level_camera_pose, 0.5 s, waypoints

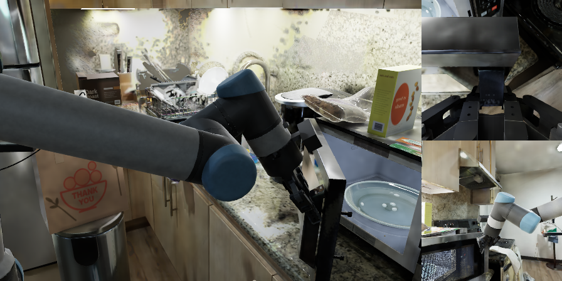R 198 370 586, 53 85 -7, -13 0 -99, 22. Camera 580, 0 36 93, 100 0 0
R549593397553585493487500401022

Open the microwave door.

R540592399551585487476500403000
